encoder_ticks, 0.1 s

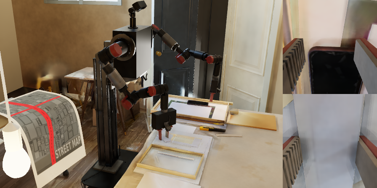R joints 119 -106 -55 -100 -31 114 -2, 381 -387 21, 1 0 -100, -61 -79 0, 40. L joints -144 -100 138 -45 -36 95 -45, 565 196 69, -9 0 -100, 9 -100 0, 39. Torso joints 649. Base. Head 0 58. Camera 795 -1903 853, -32 88 -34, 94 34 0
3406,840,1419,912,1693,3341,2022,40,415,912,3620,1539,1643,3126,1533,39,649,0,0,2048,2048,2708

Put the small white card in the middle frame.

3407,841,1419,910,1693,3343,2021,35,415,912,3620,1539,1643,3126,1533,40,649,0,0,2048,2048,2707
